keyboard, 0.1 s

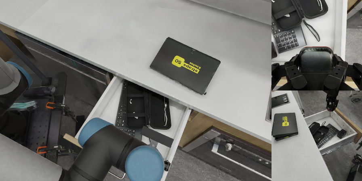R 44 649 75, 9 98 19, 91 0 -42, 70. Camera 653, 0 89 45, 100 0 0

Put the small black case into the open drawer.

> f6 x14
